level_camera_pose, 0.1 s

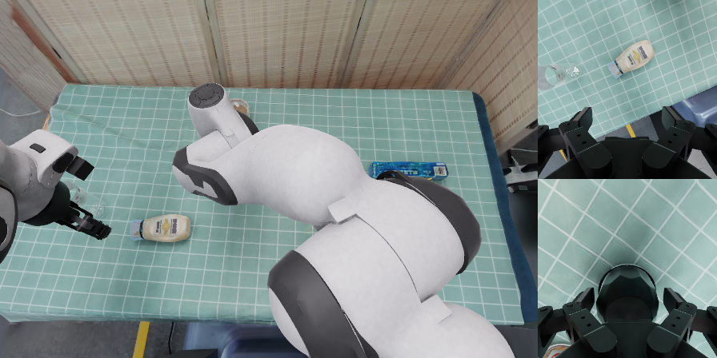R -126 815 369, -1 100 -1, -84 -1 -54, 85. L -343 559 148, 0 100 0, 89 0 -46, 85. Camera 858, -1 92 38, 100 1 0
R468704342499600499416499446085 L414640287500600500589500454085

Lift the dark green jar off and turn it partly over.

R468705345500600500416499447085
